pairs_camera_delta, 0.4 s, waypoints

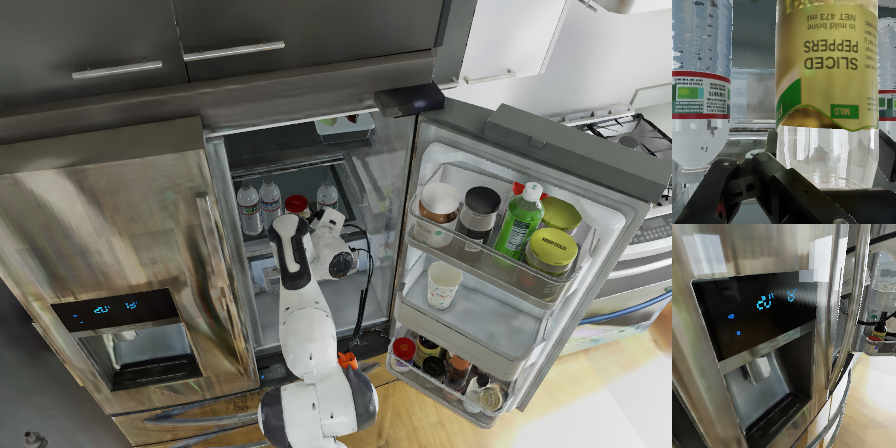R -112 -29 1507, -37 -37 85, -92 30 -26, 72. Camera 1235, 0 -69 -73

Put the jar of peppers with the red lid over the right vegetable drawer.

position x=-7 y=-26 z=+54 rotation rx=+0.9 ry=+3.4 rz=+5.0 grip=-40
